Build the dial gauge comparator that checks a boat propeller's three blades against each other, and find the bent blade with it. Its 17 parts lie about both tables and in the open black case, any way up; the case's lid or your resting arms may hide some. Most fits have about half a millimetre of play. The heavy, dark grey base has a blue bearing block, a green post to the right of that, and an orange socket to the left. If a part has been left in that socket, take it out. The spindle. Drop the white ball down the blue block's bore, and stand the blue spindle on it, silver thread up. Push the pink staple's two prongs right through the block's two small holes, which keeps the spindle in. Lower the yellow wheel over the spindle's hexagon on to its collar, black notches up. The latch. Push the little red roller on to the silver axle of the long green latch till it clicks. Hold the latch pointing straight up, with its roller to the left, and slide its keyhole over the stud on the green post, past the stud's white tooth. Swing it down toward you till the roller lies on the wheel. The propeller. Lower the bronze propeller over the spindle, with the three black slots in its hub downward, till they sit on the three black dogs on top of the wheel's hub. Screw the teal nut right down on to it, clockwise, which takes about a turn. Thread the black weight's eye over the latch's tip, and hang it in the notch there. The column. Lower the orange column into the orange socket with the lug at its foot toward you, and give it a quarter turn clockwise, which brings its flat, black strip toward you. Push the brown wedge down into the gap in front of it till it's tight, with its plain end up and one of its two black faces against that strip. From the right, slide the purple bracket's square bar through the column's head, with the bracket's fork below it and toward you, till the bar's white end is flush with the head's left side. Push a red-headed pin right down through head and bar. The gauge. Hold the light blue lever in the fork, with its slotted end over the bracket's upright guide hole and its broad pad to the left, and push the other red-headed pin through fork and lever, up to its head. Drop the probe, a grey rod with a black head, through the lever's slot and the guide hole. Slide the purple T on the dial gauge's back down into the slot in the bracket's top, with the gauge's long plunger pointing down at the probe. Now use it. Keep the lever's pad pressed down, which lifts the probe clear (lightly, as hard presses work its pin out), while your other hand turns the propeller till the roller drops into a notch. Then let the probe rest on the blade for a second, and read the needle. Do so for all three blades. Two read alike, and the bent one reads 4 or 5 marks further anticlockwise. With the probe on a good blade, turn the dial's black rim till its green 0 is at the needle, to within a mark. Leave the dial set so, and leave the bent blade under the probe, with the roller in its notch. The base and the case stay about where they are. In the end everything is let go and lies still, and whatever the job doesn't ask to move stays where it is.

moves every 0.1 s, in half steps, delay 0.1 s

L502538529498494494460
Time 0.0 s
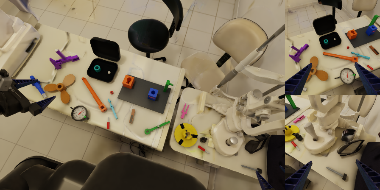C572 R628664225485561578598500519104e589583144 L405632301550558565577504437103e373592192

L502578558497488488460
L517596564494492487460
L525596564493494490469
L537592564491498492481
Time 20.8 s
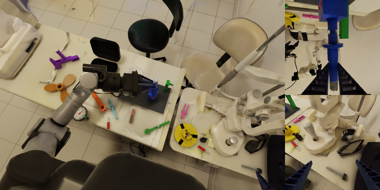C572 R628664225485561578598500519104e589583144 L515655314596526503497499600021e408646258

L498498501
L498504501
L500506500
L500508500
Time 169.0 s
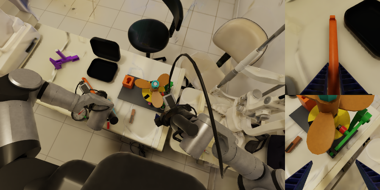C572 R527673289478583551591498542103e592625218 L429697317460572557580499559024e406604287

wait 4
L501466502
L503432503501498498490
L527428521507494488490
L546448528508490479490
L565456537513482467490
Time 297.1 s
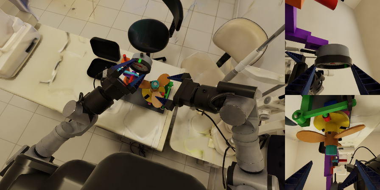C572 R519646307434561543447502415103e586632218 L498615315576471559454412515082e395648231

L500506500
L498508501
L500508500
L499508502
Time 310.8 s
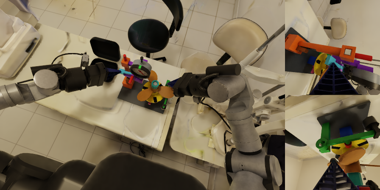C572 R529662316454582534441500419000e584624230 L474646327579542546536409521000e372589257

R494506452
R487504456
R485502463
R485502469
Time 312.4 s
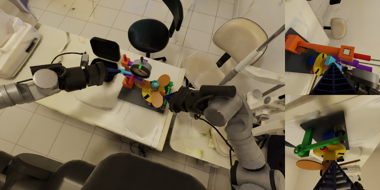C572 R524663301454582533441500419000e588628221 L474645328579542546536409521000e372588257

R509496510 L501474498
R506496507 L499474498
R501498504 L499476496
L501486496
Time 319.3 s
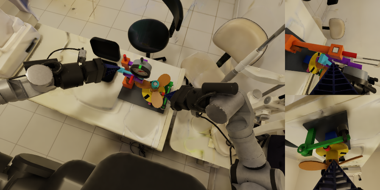C572 R525662303454582533441500419000e588627222 L474638327578542546536409521000e373582257

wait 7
L513486494496494499540
L525474486493488496540
L534464482496488493540
L534468480493488492540
L532468480494482481540
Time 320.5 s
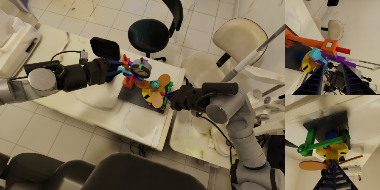C572 R525662303454582533441500419000e588627222 L479633325576541550531409529050e374576258

L529470479497476470540
L522484477498476463530
L513492480497476461516
L506494484497476459505
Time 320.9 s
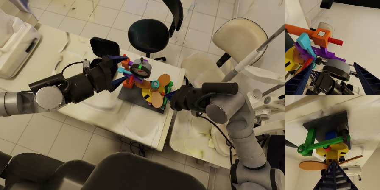C572 R525662303454582533441500419000e588627222 L484628322574526562505406533100e374583258

L506494484498478459500
L502496485498478457500
L500500485498478457500
L499502488498480457500
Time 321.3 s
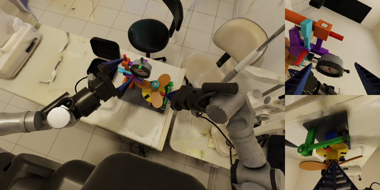C572 R525662303454582533441500419000e588627222 L485626319568504573471410532103e373608252

L497502488498482457500e535620434
L497504488498484457500
L499502490497484455500
L503504489495486456500
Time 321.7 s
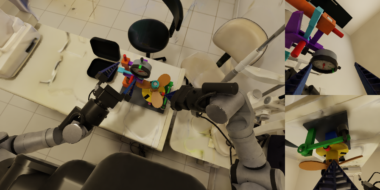C572 R525662303454582533441500419000e588627222 L485625316557484581440424527103e381632239

L505502488497490455500
L509502487498492457500
L513502488498492457500e568554468
L519498486497498455500e567546480
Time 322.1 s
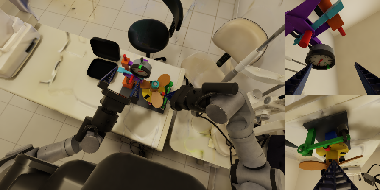C572 R525662303454582533441500419000e588627222 L486624313543469585417449523103e393646230

L522502489497500455500
L527504492498506457500
L533506492497512459500
L530506495497510470500
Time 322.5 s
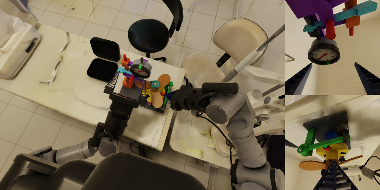C572 R525662303454582533441500419000e588627222 L490625311533459585406479526103e405653229

L526504497497508476500
L520500505499506484500
L517498510501504489500
L513496515
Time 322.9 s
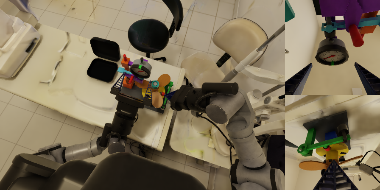C572 R525662303454582533441500419000e588627222 L495626311531456584405495532103e411655232

L510496520
L506496513
L503496503
hold
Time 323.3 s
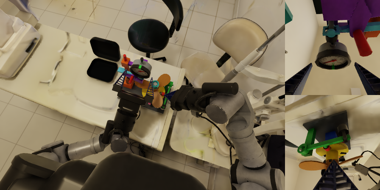C572 R525662303454582533441500419000e588627222 L496625314530455584405496532103e413656235

hold
L505494509
L508488519
L504490513500498500473
L501494504500498500473
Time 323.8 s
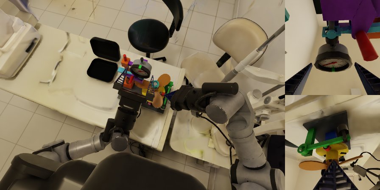C572 R525662303454582533441500419000e588627222 L497624316530455584405496532098e414656236

L502498499500500500483
L500498500500500500494
L500500500500500500494
L500500500500500500494
L502500499508500519504
L502500499513500538500
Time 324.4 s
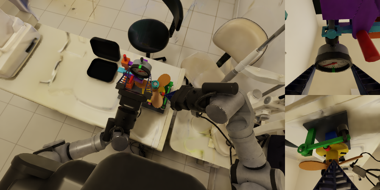C572 R525662303454582533441500419000e588627222 L497624316531455584405494532082e413656236

L500500500515500544500
L500500500514500542500
L500500500514500542500
L500500500514498542500
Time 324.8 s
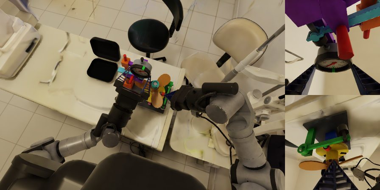C572 R525662303454582533441500419000e588627222 L497624316544458579412462529082e405652238

L500500500514498542500
L498500499514500540500
L498500499514500542500
L498500501514500542500e475488480
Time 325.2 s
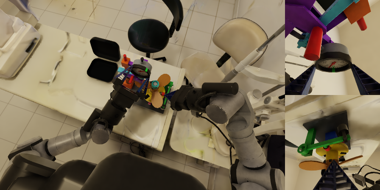C572 R525662303454582533441500419000e588627222 L498624316556465575428434523082e397648238

L498498501514500540500e481492478
L498498501513498538500
L498498501511498530500
L498498499509500522500
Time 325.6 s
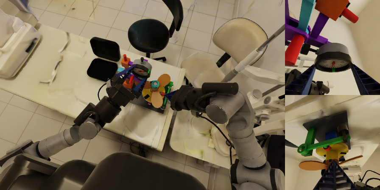C572 R525662303454582533441500419000e588627222 L498625316564476573450414515082e392645236

L498498501508500519500
L498498501505500517500
L500498500503500510500
hold
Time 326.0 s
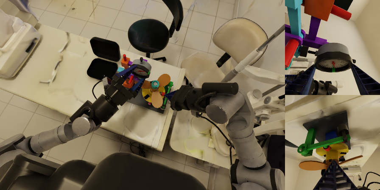C572 R525662303454582533441500419000e588627222 L498625316567481572462408511082e388640240

L501500502500500500522
L501498502500500500522
L500500500500500500515
hold
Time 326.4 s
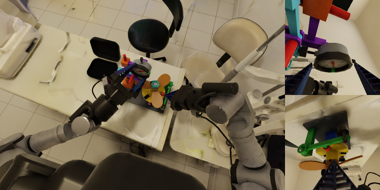C572 R525662303454582533441500419000e588627222 L498624316567481572463408511102e388640241

hold
hold
hold
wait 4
L500500500500500500473
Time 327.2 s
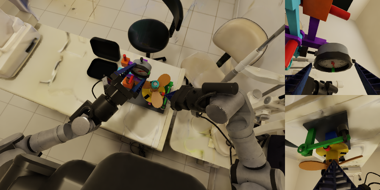C572 R525662303454582533441500419000e588627222 L498624316567481572463408511103e387640241

L500500500500500500473
L500500500500500500483
L501498502502500499494
L501498502502500499494
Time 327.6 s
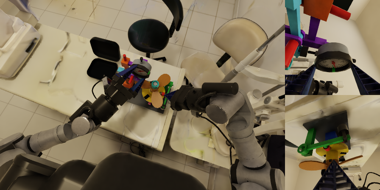C572 R525662303454582533441500419000e588627222 L498625316567481572463408511082e388640241

L498498501500498500494
L498498501498498492504
L500498500495500483500
L499500502494500481500
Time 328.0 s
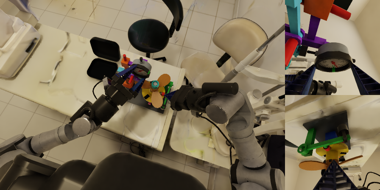C572 R525662303454582533441500419000e588627222 L498624316566479572459410512082e389641239

L499502502493500483500
L499502502495500491500
hold
L500500500502500499522
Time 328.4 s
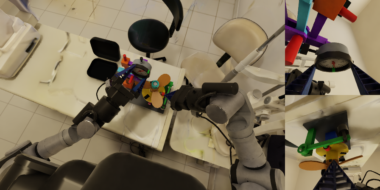C572 R525662303454582533441500419000e588627222 L498624316564476573450415515082e393645234

L500500500502500499522
L501502502500500500515
hold
hold
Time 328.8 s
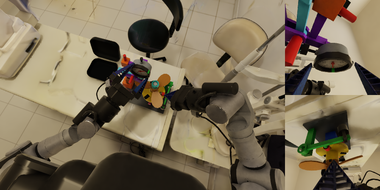C572 R525662303454582533441500419000e588627222 L498624316564475573450415515103e393646234

hold
hold
hold
hold
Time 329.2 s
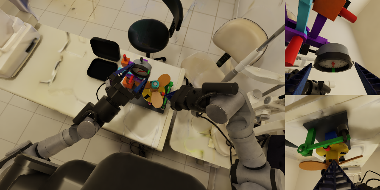C572 R525662303454582533441500419000e588627222 L498624316564475573450415515103e392645233

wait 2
L482502482
L467506464
L469502472501500504500
L479488485
L475442499507506508500
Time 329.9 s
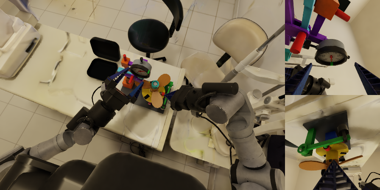C572 R525662303454582533441500419000e588627222 L493624312565475572451414514103e387641230

L468408505508512512500
L471410506510512514500
L478440502509514516500e448420530
L478456504506514519500e458426514
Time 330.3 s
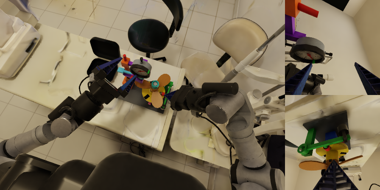C572 R525662303454582533441500419000e588627222 L487610313572478566460410514103e377628236

L477460507506512519500
L480472504506512519460
L479488506502512520460
L478496511498510521460
